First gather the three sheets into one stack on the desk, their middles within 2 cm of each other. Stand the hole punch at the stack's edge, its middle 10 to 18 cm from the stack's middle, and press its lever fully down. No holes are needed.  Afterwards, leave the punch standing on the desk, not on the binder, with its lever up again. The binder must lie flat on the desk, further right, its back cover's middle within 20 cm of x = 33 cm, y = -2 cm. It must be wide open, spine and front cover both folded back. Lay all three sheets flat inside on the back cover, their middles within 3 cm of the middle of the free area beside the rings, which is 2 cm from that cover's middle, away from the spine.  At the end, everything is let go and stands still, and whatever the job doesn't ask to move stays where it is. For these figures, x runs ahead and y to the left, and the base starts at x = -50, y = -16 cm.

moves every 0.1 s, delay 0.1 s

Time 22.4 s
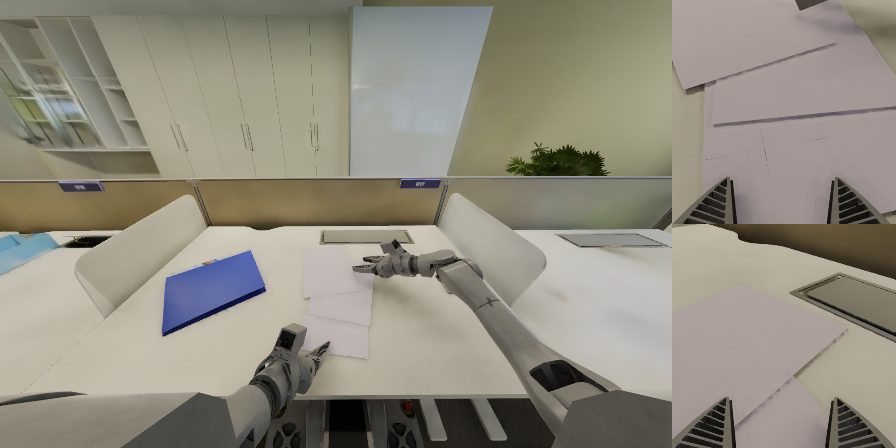C530 R519638408435549558567501574068e578599273 L486642328527564572594499465068e415580198 E500530

R481494515 L501503498
R481498515500507499500 L501503498
R477502520500512499500 L501503498
R470500518500511501500 L501503498
R470500519500512500500 L501503498
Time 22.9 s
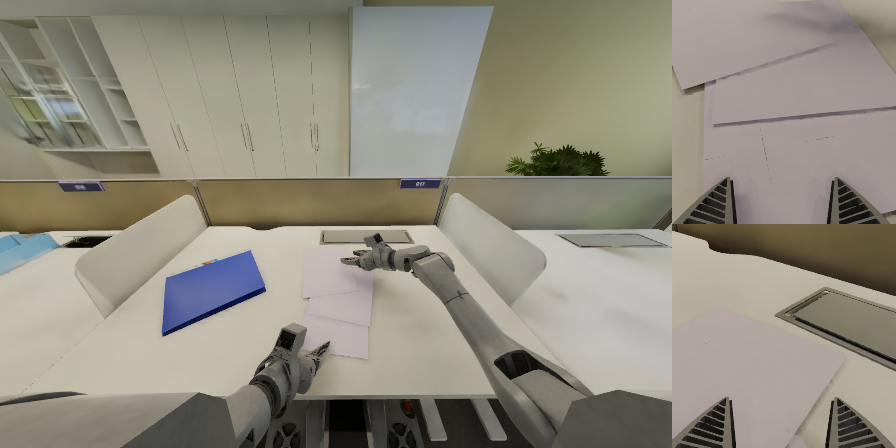C530 R510637416444549567577501564068e566599276 L486642328527564572594499465068e415580198 E500530

R469501521500514500500 L501503498
R469500519500512501500 L501503498
R470501519500512501500 L501503498
R471501520500512500500 L501503498
R469499517500511500500 L501503498
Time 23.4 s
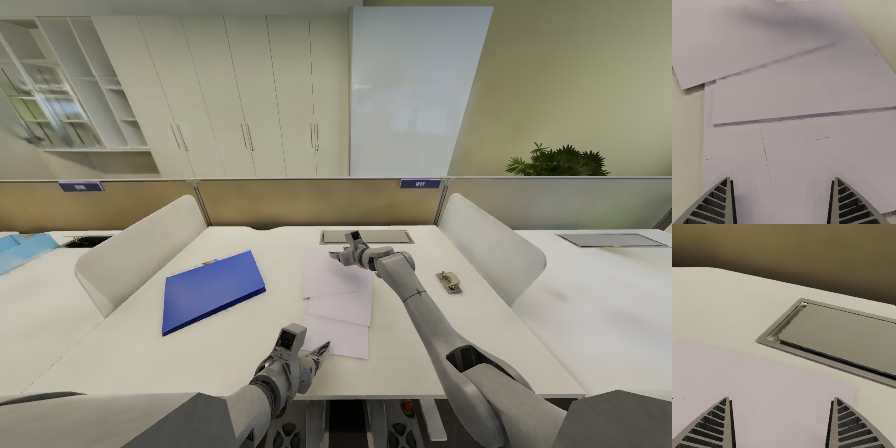C530 R497638426461550578590501544068e547596278 L486642328527564572594499465068e415580198 E500530

R480496512501507500500 L501503498
R483497509501505501500 L501503498
R487499511500506500500 L501503498
R486498511500506500500 L501503498
R489496510501505500500e494493509 L501503498
